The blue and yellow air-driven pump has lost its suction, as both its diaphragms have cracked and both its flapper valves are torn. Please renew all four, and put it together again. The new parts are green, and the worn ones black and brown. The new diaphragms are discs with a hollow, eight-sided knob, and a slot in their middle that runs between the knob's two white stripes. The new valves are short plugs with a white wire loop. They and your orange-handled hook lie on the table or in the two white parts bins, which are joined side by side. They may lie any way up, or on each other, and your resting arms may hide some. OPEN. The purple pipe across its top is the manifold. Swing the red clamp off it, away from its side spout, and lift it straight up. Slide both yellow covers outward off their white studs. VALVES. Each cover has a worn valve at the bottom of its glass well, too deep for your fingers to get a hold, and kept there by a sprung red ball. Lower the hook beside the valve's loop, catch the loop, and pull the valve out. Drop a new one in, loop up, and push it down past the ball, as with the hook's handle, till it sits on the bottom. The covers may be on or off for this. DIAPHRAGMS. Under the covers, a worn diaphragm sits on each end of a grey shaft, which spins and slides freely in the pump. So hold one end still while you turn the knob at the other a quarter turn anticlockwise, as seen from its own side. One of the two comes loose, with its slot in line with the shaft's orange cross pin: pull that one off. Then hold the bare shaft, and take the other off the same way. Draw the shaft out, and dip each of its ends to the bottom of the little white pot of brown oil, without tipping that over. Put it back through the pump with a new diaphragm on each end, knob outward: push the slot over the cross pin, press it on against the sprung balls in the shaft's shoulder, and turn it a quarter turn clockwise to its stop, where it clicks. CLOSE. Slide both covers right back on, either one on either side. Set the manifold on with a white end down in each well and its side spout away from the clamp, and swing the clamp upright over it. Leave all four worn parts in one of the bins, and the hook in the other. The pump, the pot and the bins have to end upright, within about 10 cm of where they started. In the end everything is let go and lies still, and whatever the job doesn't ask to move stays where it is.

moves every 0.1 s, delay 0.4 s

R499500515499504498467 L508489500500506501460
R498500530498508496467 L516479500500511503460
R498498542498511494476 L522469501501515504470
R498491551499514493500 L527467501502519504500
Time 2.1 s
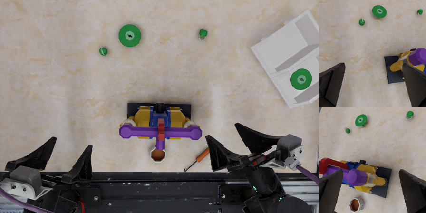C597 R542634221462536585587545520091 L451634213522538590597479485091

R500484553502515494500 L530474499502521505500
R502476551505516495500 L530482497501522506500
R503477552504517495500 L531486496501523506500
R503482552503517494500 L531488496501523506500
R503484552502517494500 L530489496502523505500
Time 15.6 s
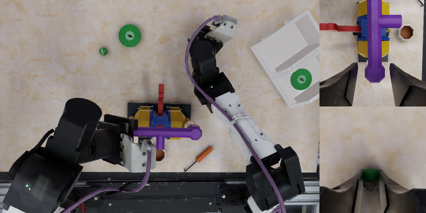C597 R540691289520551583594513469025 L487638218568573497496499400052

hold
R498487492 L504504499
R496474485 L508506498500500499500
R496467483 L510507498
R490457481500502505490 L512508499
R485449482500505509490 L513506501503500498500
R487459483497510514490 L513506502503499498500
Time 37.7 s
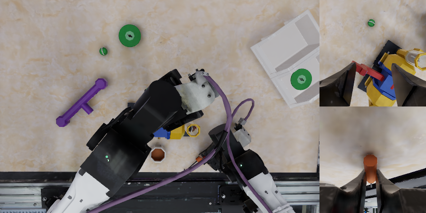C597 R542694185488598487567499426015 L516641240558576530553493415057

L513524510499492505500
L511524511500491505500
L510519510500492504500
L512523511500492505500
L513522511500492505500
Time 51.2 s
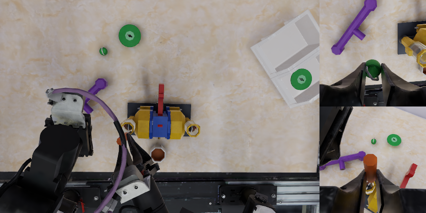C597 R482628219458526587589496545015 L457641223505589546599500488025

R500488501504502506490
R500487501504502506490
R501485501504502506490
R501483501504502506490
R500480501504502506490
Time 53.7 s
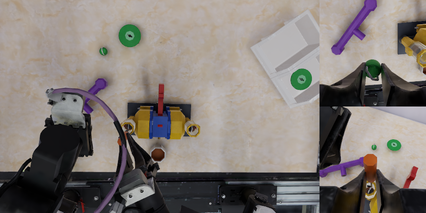C597 R482626219458519589591499543015 L457641223505589546599500488025

R500503500
R500503500
R498507499
R497511498
R497514498
R498517498
R500520499
R502523499
R504522500
R505520501
R505519501
R505517502
R505516502
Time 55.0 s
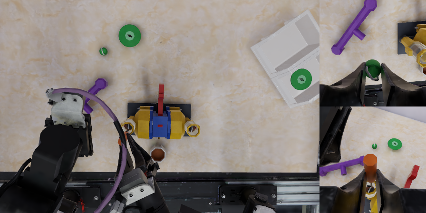C597 R483629218458519589590499543015 L457641223505589546599500488025

R504515503
R503514503
R502514503
R502516502
R502518502
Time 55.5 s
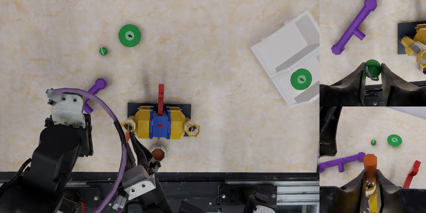C597 R483634218458520589590499543015 L457641223505589546599500488025

R502517502
R502514503
R502512503
R502513503
R502514503
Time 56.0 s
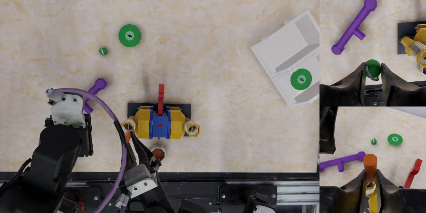C597 R484635218458518589590500543015 L457641223505589546599500488025

R502514502
R501513502
R500509502
R500505503
R500503502
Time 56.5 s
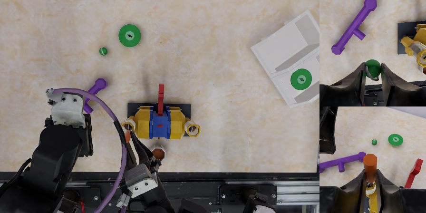C597 R484636218458518589590500543015 L457641223505589546599500488025

hold
hold
hold
hold
R499501500501501500490
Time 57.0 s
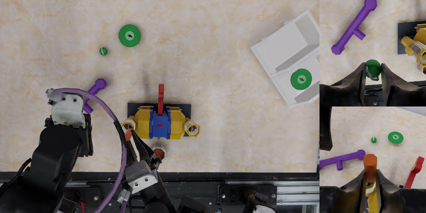C597 R484638218458519589590500543015 L457641223505589546599500488025

R497502501
R496502501
R495501501
R495499500
R494499500
R496498500
R496499500
R497499499
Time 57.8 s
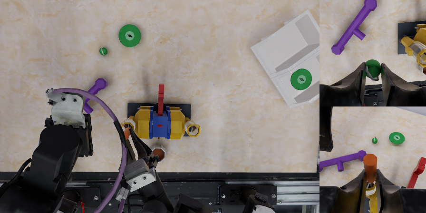C597 R482639219458518589590500543015 L457641223505589546599500488025

R497499499
R498499499
R498499498
R498499498
R498499498
R499499498
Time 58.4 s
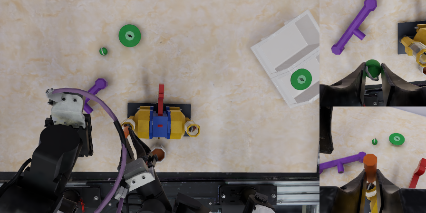C597 R482639219459517589591501542015 L457641223505589546599500488025

R499499498
R499499498
R499499498
R499499499
R499499499
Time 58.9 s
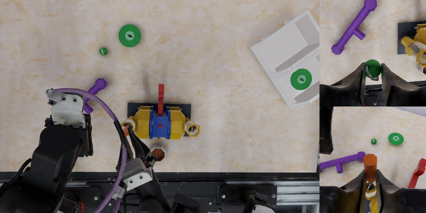C597 R482639219459518590591499541015 L457641223505589546599500488025

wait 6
R499497498
R498494497
R498492498
R499490499
R499488501
R499486502
R499484503501500503490
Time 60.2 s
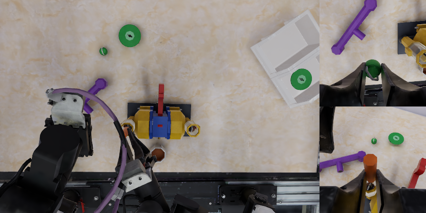C597 R481639219459519589591498542015 L457641223505589546599500488025

R499483503502500504490
R500483502502500504490
R501481502502501504490
R501479502502501504490
R502477501502501504490
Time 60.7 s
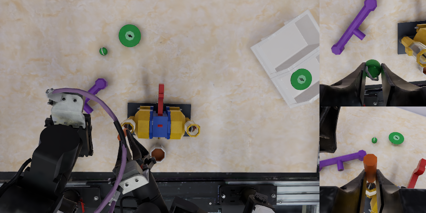C597 R481638218459520589590497543015 L457641223505589546599500488025

R502478501502501505490
R502478502502501505490
R503478502502501506490
R503478502502501506490
R503478503502501506490
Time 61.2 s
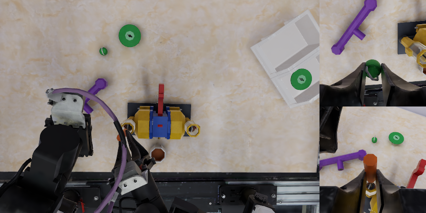C597 R480637218459521589590495543015 L457641223505589546599500488025

R503478503502501506490
R503479503502501506490
R502480503502502506490
R502486503502501505490
R501495503501501503490
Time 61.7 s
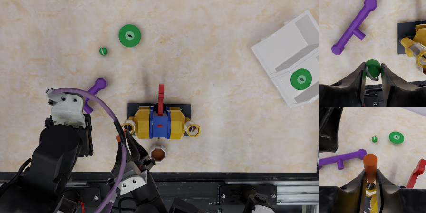C597 R481637218459522588590495543015 L457641223505589546599500488025

R501506502
R501511502
R501511502
R501511502
R500511501
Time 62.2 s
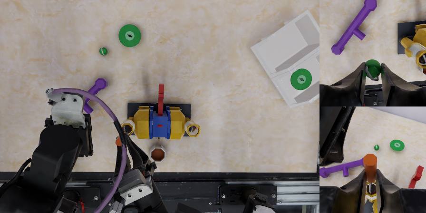C597 R481629218457516589590501543015 L457641223505589546599500488025

R500511500
R500511500
R500510500499501497490
R500509500499501497490
R500506500
R502503500
R502503500
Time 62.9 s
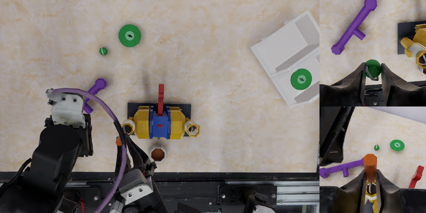C597 R481630218457516589590501543015 L457641223505589546599500488025

R501503500
R501503500
R501503500
R501502500
R500498500
R500496500
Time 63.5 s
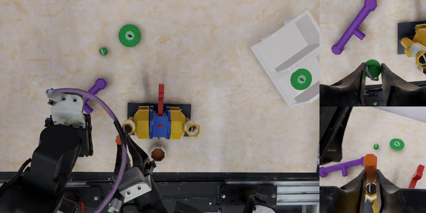C597 R481631218458517589591500542015 L457641223505589546599500488025

R499495500
R499495500
R500492500501498503490
R501489499500497503490
R501485499500497503490
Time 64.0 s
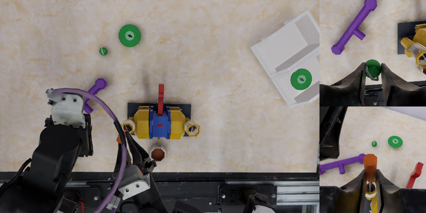C597 R481633218459519589591498542015 L457641223505589546599500488025

R501481498500497503490
R501481498501498503490
R501480498501498504490
R500479499501498505490
R500479499501498505490
R500480499501498505490
R499479499501498505490
R499481499501498505490
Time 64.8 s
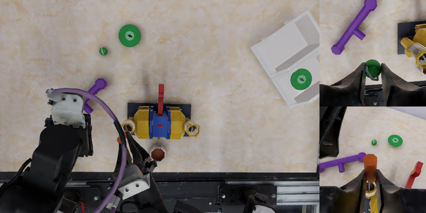C597 R481633218459520589590497543015 L457641223505589546599500488025

R499486500501499503490
R500496500
R499503500
R499505500
R499505500
R499505500
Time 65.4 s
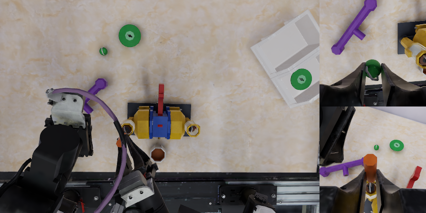C597 R481627218456517588590501544015 L457641223505589546599500488025

R499505500
R499505500
R499505500
R499504500
R499504500
R500501500
R500497500
R500489500
R500481500
R500475500
R502474499
R503483499
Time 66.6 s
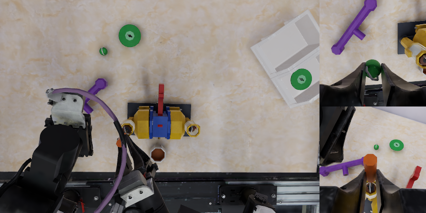C597 R481627218457518588590500544015 L457641223505589546599500488025

R503490499
R504495499
R503495499
R503493499
R502492499
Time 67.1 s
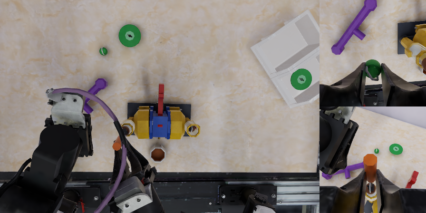C597 R481621218456518588590500544015 L457641223505589546599500488025

R502492500
R502492500
R502493500
R502495500
R503495500
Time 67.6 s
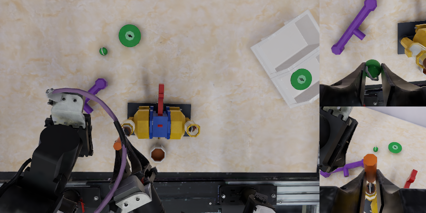C597 R481621218457519588590499544015 L457641223505589546599500488025

R503495500
R502497500
hold
hold
hold
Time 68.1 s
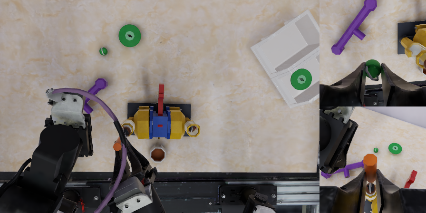C597 R481620218457518588590500544015 L457641223505589546599500488025

hold
R499502500
hold
R499502500
hold
R499502500
hold
R513499506500502500490 L512501499500495500490
R527496512500505500490 L523501497500490500490
R534494514500506500490 L529501496500488500490
R543494517499508499490 L531502498500484501490
R545497516499508498490 L528503499500481502490
R541503514498507496490 L525503499500480503490
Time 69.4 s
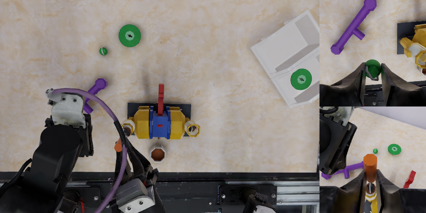C597 R483618219458517589590500543015 L460641222505589546599499490025

R542508514497507495490 L526504498501479503490
R542507514497507495490 L525505497501478503490
R539508513497506495490 L522505497501480503490
R540507513497506496490 L514509499501484503490
R539507513497505496490 L504513500501487504490
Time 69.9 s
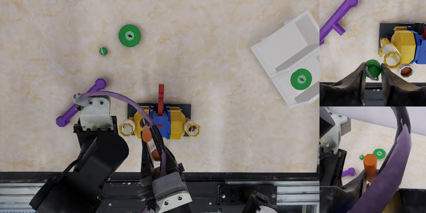C597 R499611226468514594595503532015 L474642220500589545600498504025

R535509511497504495490 L497514501502490504490
R536509512496504495490 L496512502502493504490
R536509512496503495490 L495512501501496505490
R533510512496503495490 L496509502501498505490
R535510513496503496490 L496508503501498505490
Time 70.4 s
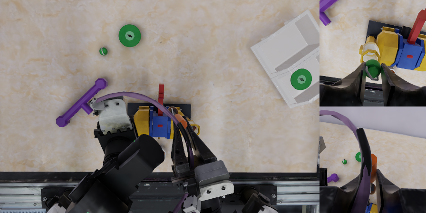C597 R515608233480514597598503520015 L482643219494589545598497520025

R535511512496503496490 L496508502501499505490
R533512512496503496490 L496508502501499505490
R534516512496503496490 L497508502500499504490
R533520513496503496490 L498506502
R531523512496502496490 L499503502
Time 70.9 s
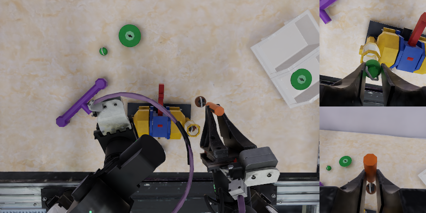C597 R531606239490515598599503510015 L482644219492589545597498522025

R531525513496503496490
R530526513497502497490
R527524513498502498490
R528525514499502499490
R528524515500502499490
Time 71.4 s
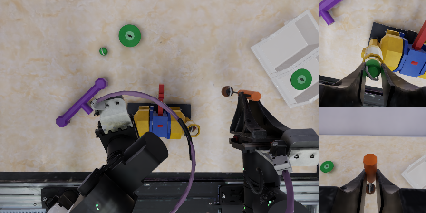C597 R547608245500517599600502499015 L481647220488588545597501523025

R525522514501501500490
R527522515501502500490
R527522515501502500490
R525521515501501500490
R526525516500502499490
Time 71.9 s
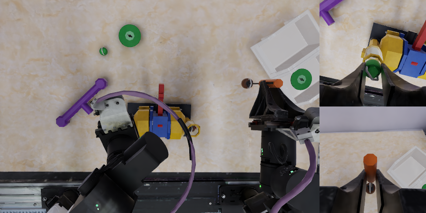C597 R561617250510520597599500490015 L481646220488588545597501523025

R526528518500502499490
R524530518499501499490
R526532519499502499490
R527530519499502500490
R525527518500502500490
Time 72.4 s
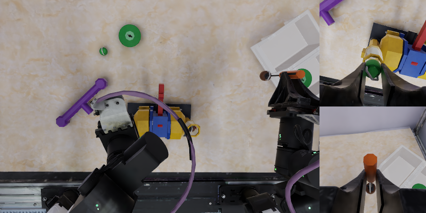C597 R575622254518518597598500481015 L481646220488588545597501523025

R527528518500502500490
R528529518500502499490
R527528517500502499490
R526533516500502499490
R524537515500502499490
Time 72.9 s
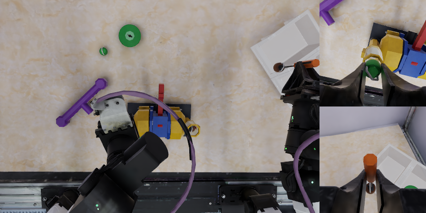C597 R588631260527520594596500473015 L481646220488588545597501523025

R517532512
R508535508
R500532504501497500490
R497532502502497500490
R497526502501497500490
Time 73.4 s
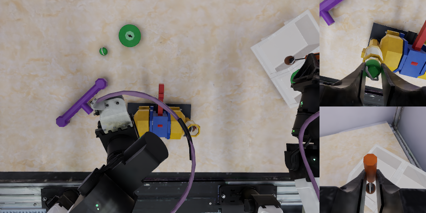C597 R600642265534520592594499465015 L481646220488588545597501523025

R497523502
R497518502501497500490
R498519501
R498522500
R498522499
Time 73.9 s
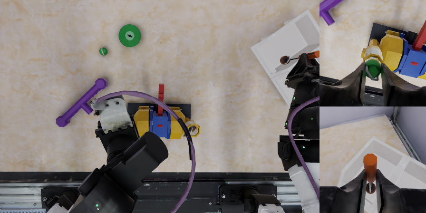C597 R601651266534520592594499465015 L481646220488588545597501523025

R498521499
R498521499
R498521499
R498518499
R498515498
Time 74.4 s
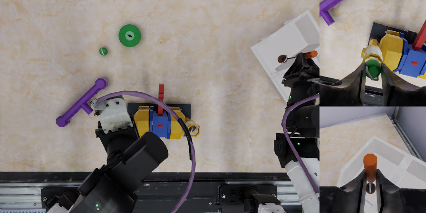C597 R600654266534519592594500466015 L481647220488589545597501523025

R498512498
R498511498
R498513498
R498513497498498500490
R498512498
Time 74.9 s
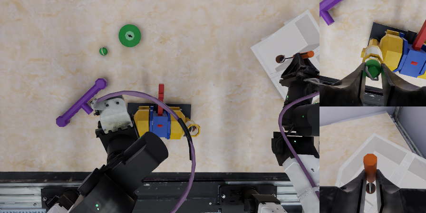C597 R600656267534518592594500466015 L481647220488589545597501523025

R498508499
R499502500
hold
hold
hold
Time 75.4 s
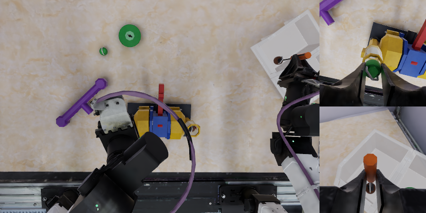C597 R600659266532520593594500467015 L481646220488589545597501523025

hold
R501505500 L500501499498499499490
R501510500 L500502498497499498490
R501509501 L500502498497499498490
R500511501 L500503497496498498490
R500507502 L499503498496498498490
R501507502 L499503498495497498490
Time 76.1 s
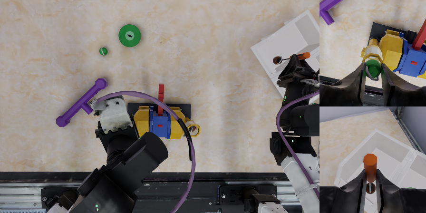C597 R600660266532519593595500468015 L482647219489589545597501523025

R501508501 L498503498496498499490
R501508501 L498502498497498500490
R500508501 L499502499
R500505502
R500503502
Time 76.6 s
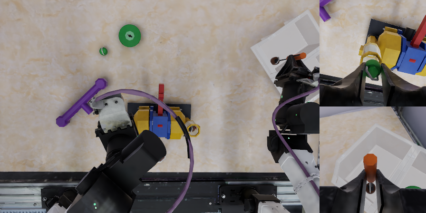C597 R600664266532520593595499468015 L482647219491591541597498524025

hold
hold
L501500502
L502500502
hold
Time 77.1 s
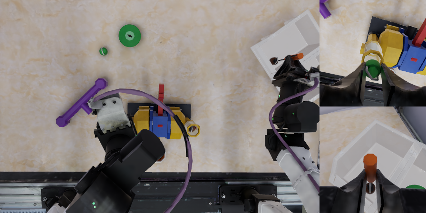C597 R600666266532520593595500467015 L481647218491591540597499525025

hold
hold
hold
hold
R502500499 L500500500
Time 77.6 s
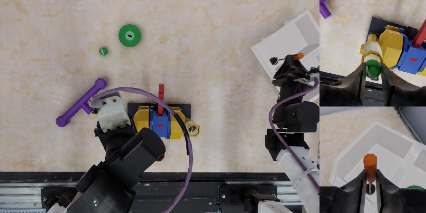C597 R600666267532520593595500467015 L482647218490591540597499525025

R505501498 L499500500
R508501497
R509501497 L499500501501499500490
R508500496 L499502501
R507499497 L499503501
R504489497 L499505501
R501478498 L499506501
R498468500 L498506501
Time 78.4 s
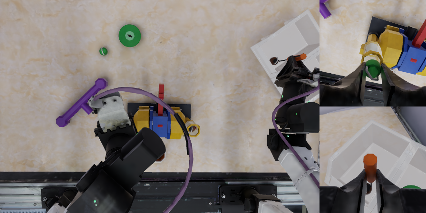C597 R603667266533520592594500467015 L482647218490591540597499526025

R497461502 L498506500
R498460505 L498505501
R497466506 L499504501
R496474505 L499503501
R496478504 L499503501
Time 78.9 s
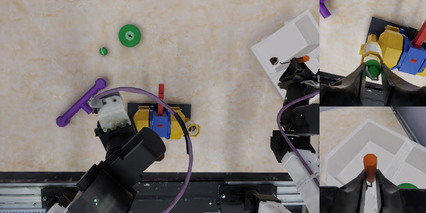C597 R604664265532521592594500467015 L482648218490591539597499526025

R497476504 L498502501
R496474504
R496472504 L499498501
R495472504503500499490 L499498500
R495474504503500499490 L499498500
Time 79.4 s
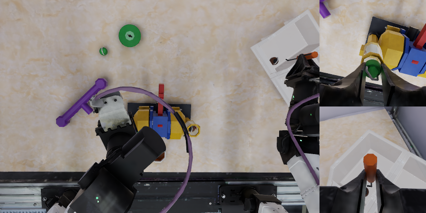C597 R605658266532522592594499467015 L482649218490592539597500526025

R495477503503500499490 L499498500
R495479502503500499490 L499498500
R495479502503500499490 L499498500
R495479502503500499490
R496478502504500499490
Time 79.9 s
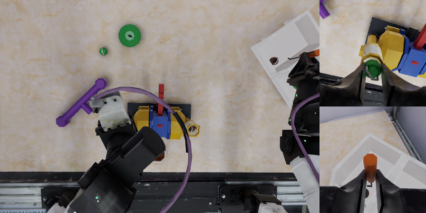C597 R605656267532522592594499467015 L482649219490591540597499526025

R496479502504500499490
R499487501
R500497500
R501504500
R500506500
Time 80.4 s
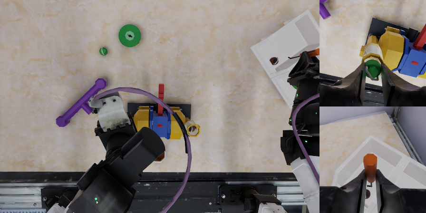C597 R603651268532520593595499468015 L481649219490591540596499526025

R500504500
R500504500
R500504500
R500503500
R500503501
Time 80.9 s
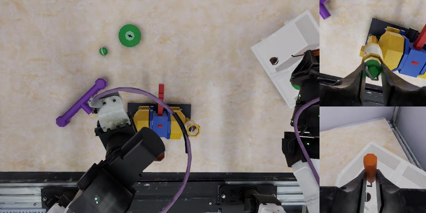C597 R604650268532519593594499467015 L481649219490591540596499526025

R500503501
R500503500
R487495496499493500490 L500500500500501500519
R475488491499487500490 L500500500500501500519
R467483488500484501490 L500500500500500500518
R460474484501480501490
R457474482501478501490
R460483482498479500490
R453484480497476500490 L500482498
R448483478496473500490 L501464496
